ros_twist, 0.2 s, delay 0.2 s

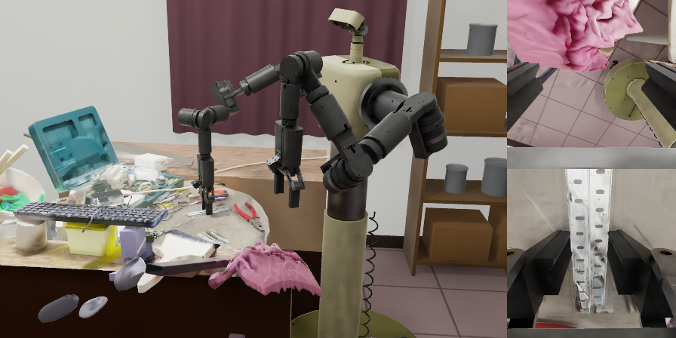R 458 -218 14, 0 0 -100, 1 -100 0, 31. L 419 410 293, 2 -1 -100, 1 -100 1, 78. Camera 949 1611 857, -32 -88 -34, -94 35 0

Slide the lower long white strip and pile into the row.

right_twist: {linear: {x: -0.002, y: 0.000, z: 0.074}, angular: {x: 0.00, y: 0.00, z: 0.00}}
right_gripper: {position: 0.027}
left_twist: {linear: {x: 0.000, y: 0.000, z: 0.000}, angular: {x: 0.00, y: 0.00, z: 0.00}}
left_gripper: {position: 0.078}
